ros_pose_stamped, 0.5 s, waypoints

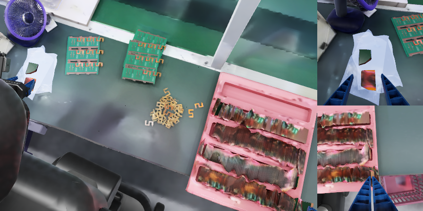R 216 -599 149, 42 4 -91, 10 -100 0, 3. L 226 331 45, 65 17 -74, 26 -97 0, 55. Camera 135 -205 871, 23 11 -97, 41 -91 0
right_pose: {position: {x: 0.2164, y: -0.5994, z: 0.1487}, orientation: {x: -0.975, y: -0.047, z: -0.215, w: 0.008}}
right_gripper: {position: 0.0027}
left_pose: {position: {x: 0.2259, y: 0.3308, z: 0.0452}, orientation: {x: -0.926, y: -0.121, z: -0.355, w: 0.048}}
left_gripper: {position: 0.0549}

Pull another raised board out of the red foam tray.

right_pose: {position: {x: 0.2155, y: -0.5985, z: 0.1537}, orientation: {x: -0.976, y: -0.049, z: -0.214, w: 0.009}}
right_gripper: {position: 0.0000}
left_pose: {position: {x: 0.2260, y: 0.3309, z: 0.0452}, orientation: {x: -0.926, y: -0.120, z: -0.355, w: 0.047}}
left_gripper: {position: 0.0558}
